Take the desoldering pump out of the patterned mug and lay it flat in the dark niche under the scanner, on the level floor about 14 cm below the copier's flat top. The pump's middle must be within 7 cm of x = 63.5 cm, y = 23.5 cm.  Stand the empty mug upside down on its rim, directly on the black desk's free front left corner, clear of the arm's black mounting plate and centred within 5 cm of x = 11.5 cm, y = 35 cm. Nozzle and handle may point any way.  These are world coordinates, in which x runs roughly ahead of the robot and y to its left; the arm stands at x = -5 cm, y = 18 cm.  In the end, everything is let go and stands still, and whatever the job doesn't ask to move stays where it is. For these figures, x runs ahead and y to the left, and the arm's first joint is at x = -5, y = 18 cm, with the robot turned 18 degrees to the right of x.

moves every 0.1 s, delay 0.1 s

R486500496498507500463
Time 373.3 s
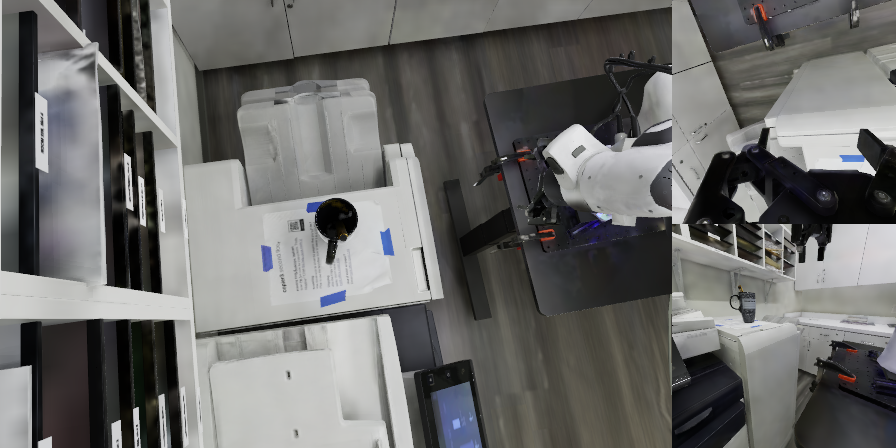C579 R586717312487595528489527404088e706636333

R471500493496513500463
R467499492495515499466
R457499489494518498475
R451500486493521497485
R455500485493519497494
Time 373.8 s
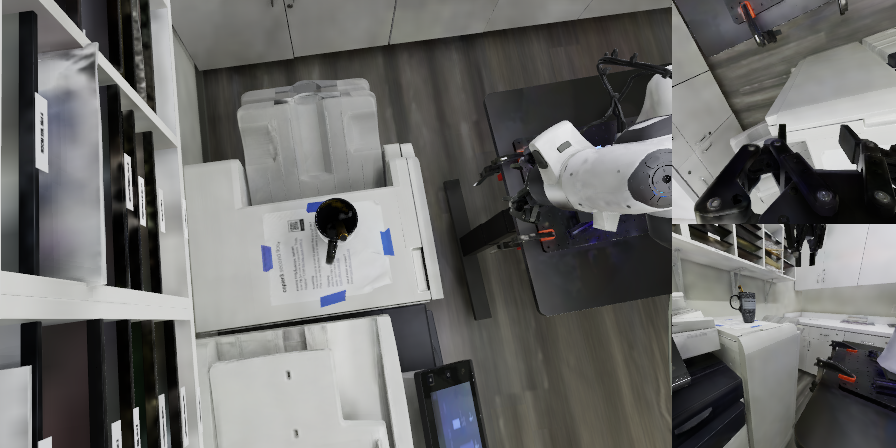C579 R577716311490596526474522406051e698631329

R452501484493520497500
R450500483492521497500
R456500484493518498500
R453499484493519498500
R450499483492521498500
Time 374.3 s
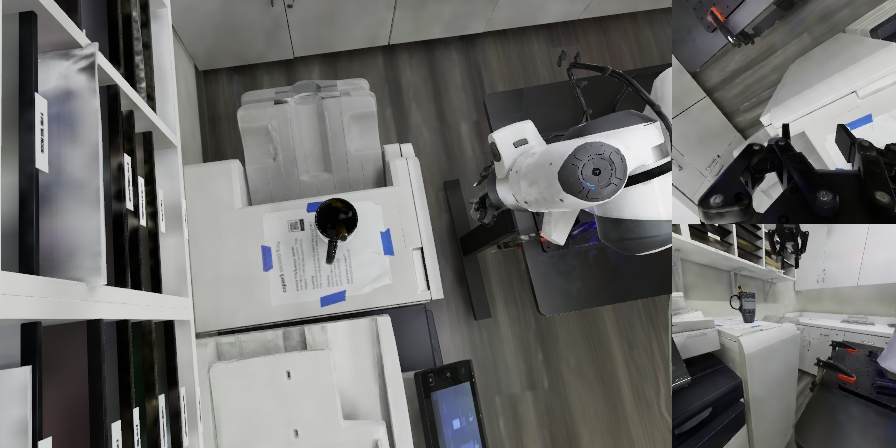C579 R563717308497598520454516413051e679624325

R456499485493518499500
R453499484492519499500
R450499484492521498500
R456499485493519499500
R453499484492520498500
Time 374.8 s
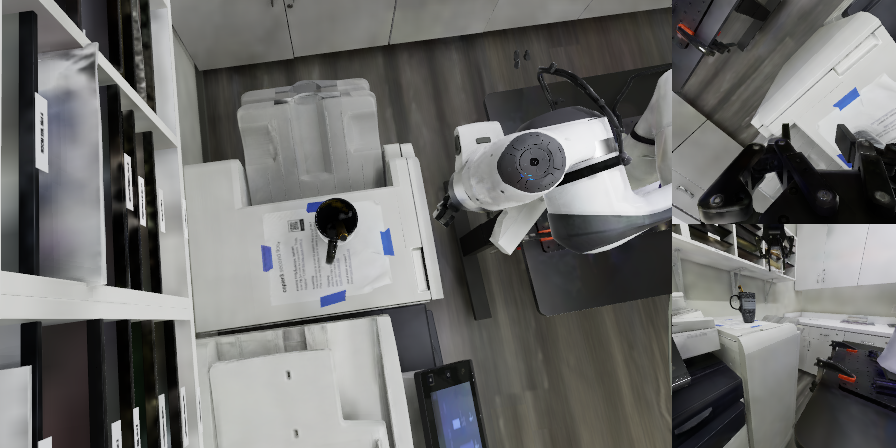C579 R550716304500599513437510423051e664621324

R451499484492521498500
R457498485493518498500
R454498485492519498500
R453498484492521497500
R459497486493518497500
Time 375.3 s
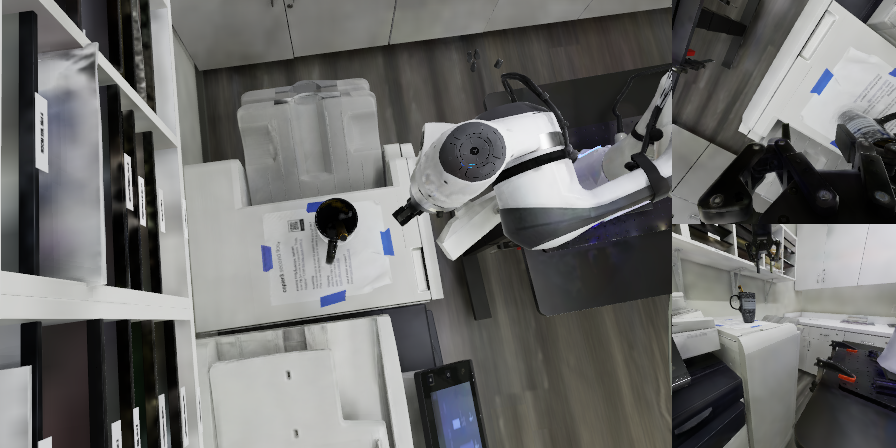C579 R534716300501600504420504441051e647621326

R457497486492519497500
R455497485492521497500
R461496487492519496500
R459496487492519496500
R460496487492518496500
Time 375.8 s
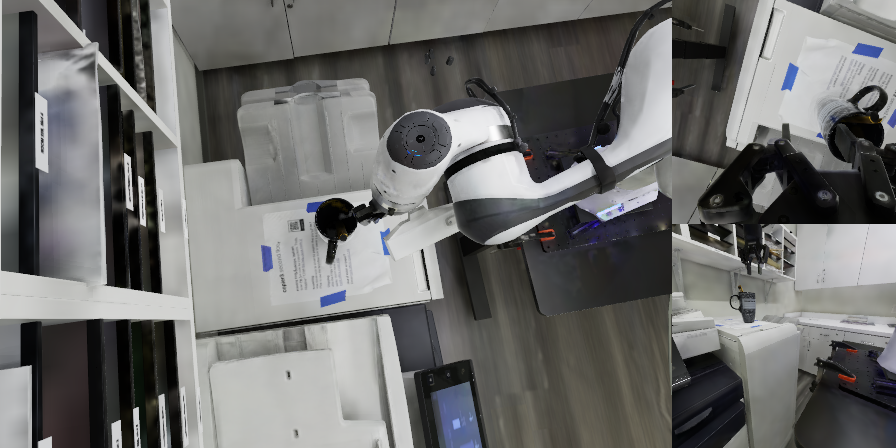C579 R519717297501600496408500460051e633624328

R462496488493518496500
R472497491494513496500
R476497492495512497500
R479496493495511497500
R481495493495510497500
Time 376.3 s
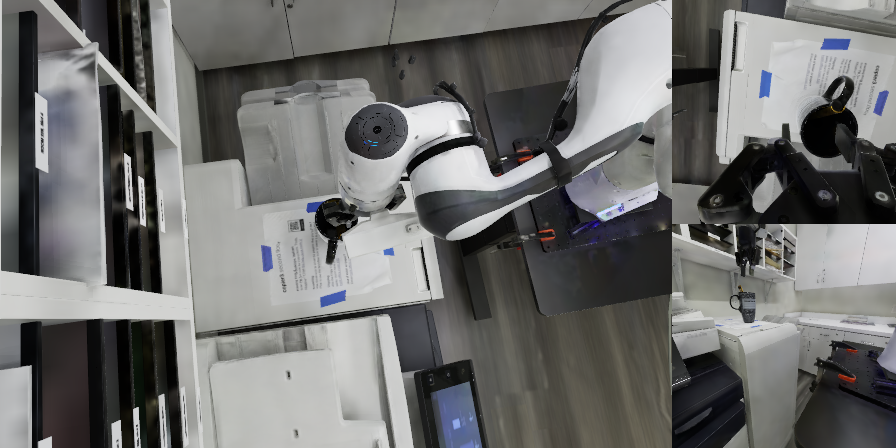C579 R508717294501600490403498475051e623628329

R483495493496509497500
R486495494496508497500
R487496495496507497500
R489496495497506497500
R489496495497506497500
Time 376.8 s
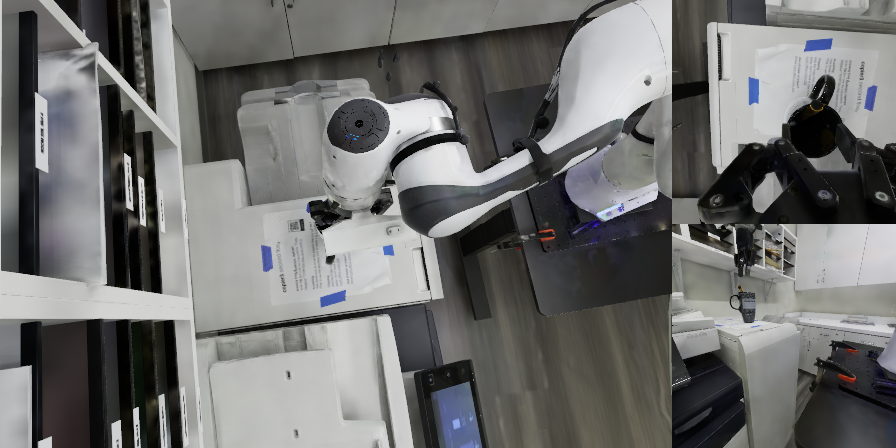C579 R504717293500599487402498482051e619630330

R490496495497506497500
R493496495497505497500
R496496496498503497500
R498496497498502497500
R499496497499502498500
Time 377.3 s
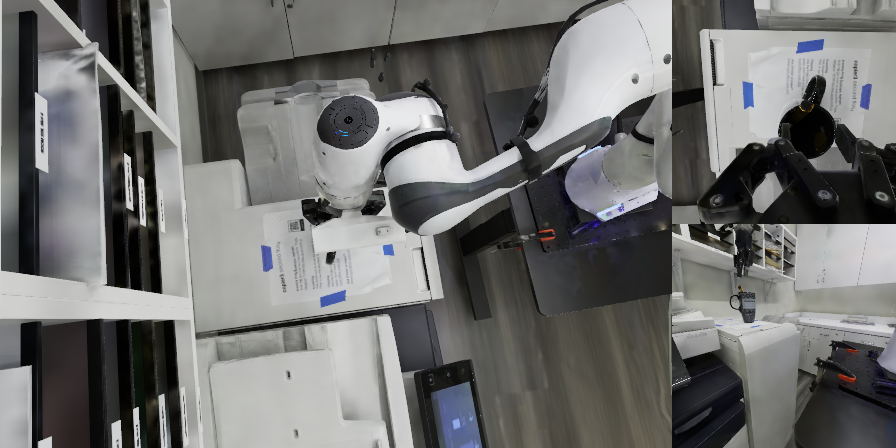C579 R501717292500599486401498486051e617631330

R500496497499502498500
R500496497499502498500
R500496497
R499498498
hold
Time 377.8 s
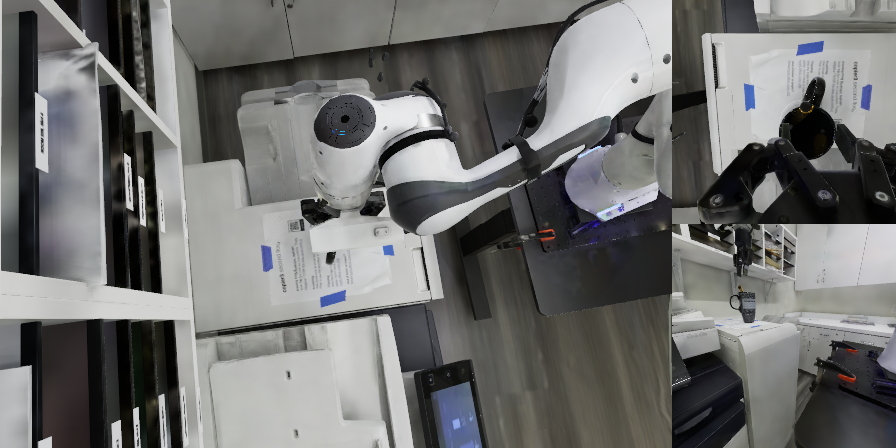C579 R501715292501599485401499488051e616631330

hold
hold
hold
hold
hold
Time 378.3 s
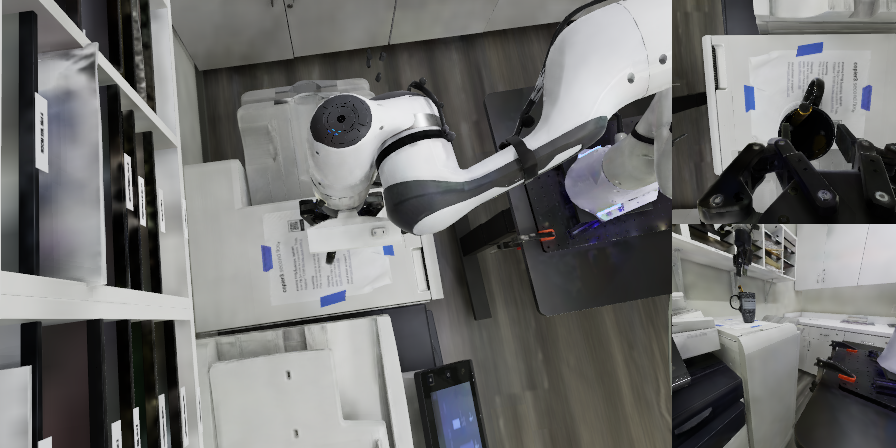C579 R500716291502599484401500488051e615632330

hold
R501514498500499500500
R501529496500498500500
R501540494500497500500
R500545494500497501492
R499545495500498502492
R499536498501498503490
R499526500501498503500
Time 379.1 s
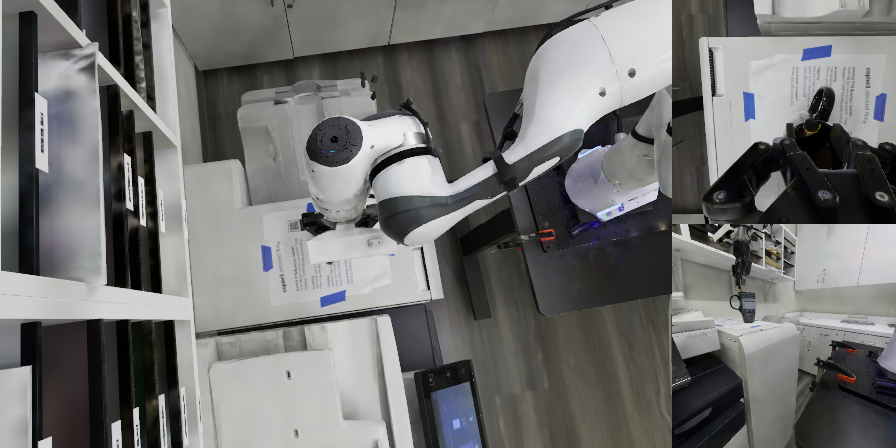C579 R501729288505598483401503487043e611634330

R499515502501498504491
R499507503502498504494
R499504504502498504495
R500503504502498504500
R499503505502498504500
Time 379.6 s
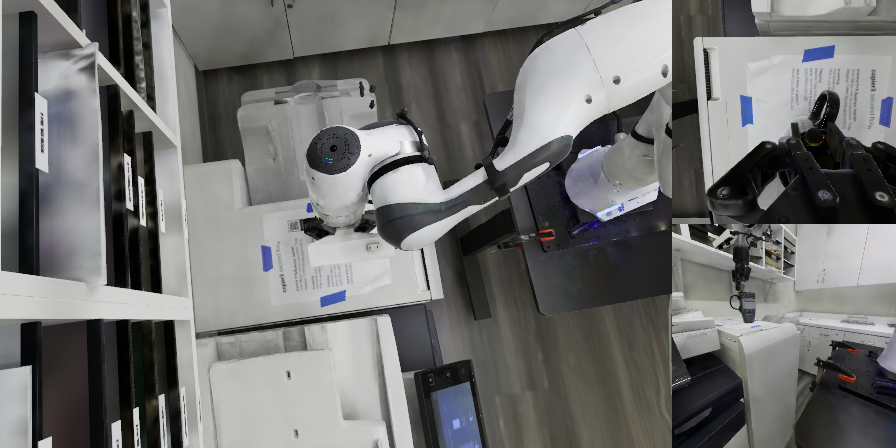C579 R501732287505598483401503487033e610635330

R500503505502498504500
R501503505502498503500
R503501505502498502500
R503499504
R503498503
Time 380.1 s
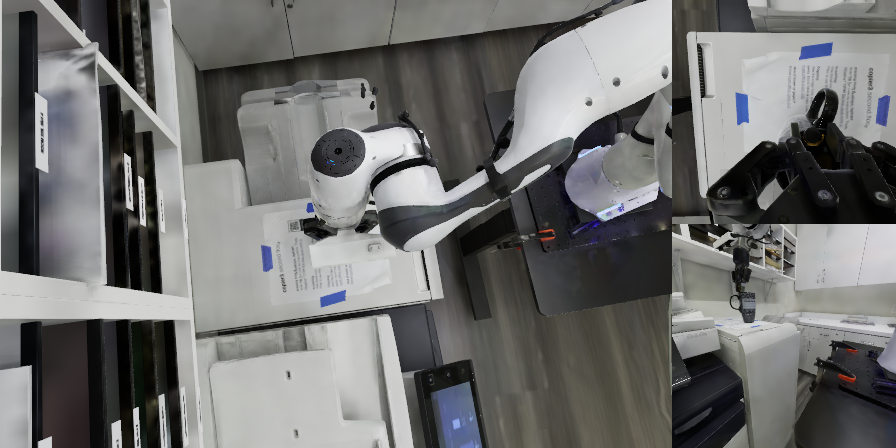C579 R501734288502599484401500486033e611635330

R501498501500500500494
R500499500500500500494
hold
hold
hold
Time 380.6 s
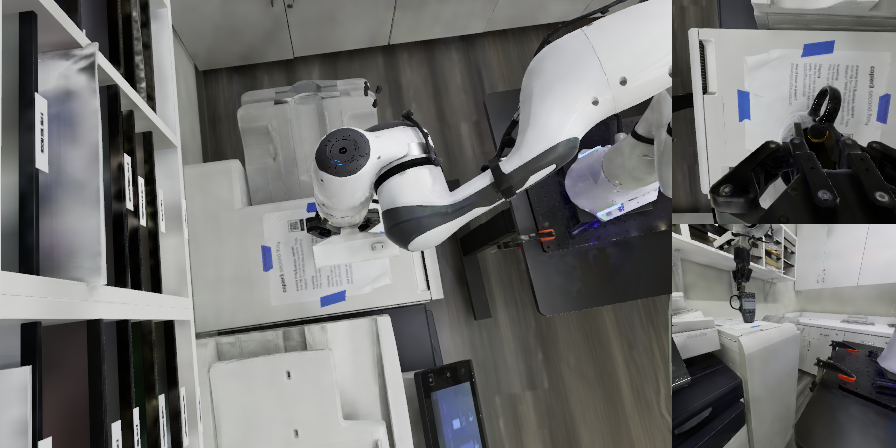C579 R501733289502599485401500486027e612634330

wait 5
R499501500499500500472
R499501500499500500472
R499501500499500500475
R499501499499500500480
R499501499499500500480
